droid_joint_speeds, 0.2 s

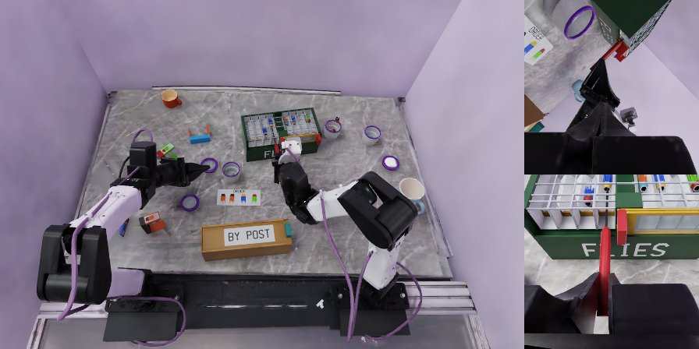R joints 40 107 41 50 31 8, 398 -70 92, 96 15 -24, 16 -99 0, 12. L joints -4 77 38 -3 33 -98, 332 159 161, 59 -59 -55, 71 6 70, 0. Camera -164 16 965, 51 -3 -86, -1 -100 2

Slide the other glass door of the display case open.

[-0.01, 0.02, 0.04, -0.02, -0.01, 0.00, 1.00, 0.00, 0.00, 0.00, 0.00, 0.00, 0.00, 1.00]
